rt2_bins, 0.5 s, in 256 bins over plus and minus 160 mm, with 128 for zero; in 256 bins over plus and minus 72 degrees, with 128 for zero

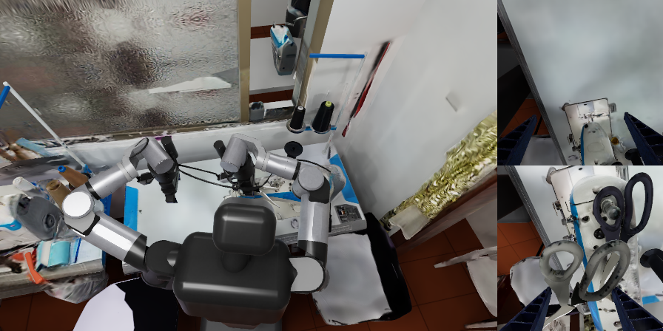R 364 -32 302, 1 -16 -99, 100 2 0, 69. L 327 279 307, 2 0 -100, 100 9 2, 103. Camera -169 -45 1369, 52 3 -86, 8 -100 1

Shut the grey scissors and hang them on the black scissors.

0 169 170 117 122 128 171 184 128 128 128 128 128 128 0
